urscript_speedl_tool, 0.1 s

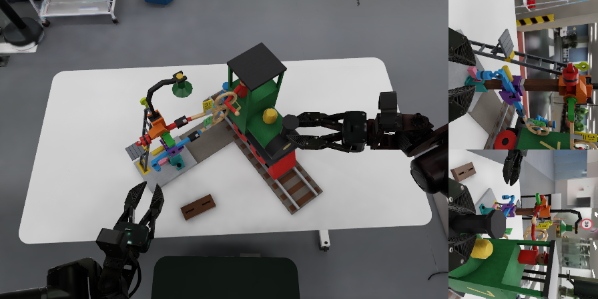R 152 632 313, -95 26 16, 17 0 99, 26. L -203 739 207, 16 26 95, 99 1 -17, 28. Camera 856, -1 92 39, 100 1 0

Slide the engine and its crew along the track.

speedl(in_tool([-0.019, -0.067, -0.070, 0.00, 0.00, 0.00]), a=5) # right
rq_move(255) # right
speedl(in_tool([0.000, 0.000, 0.000, 0.00, 0.00, 0.00]), a=5) # left
rq_move(179) # left
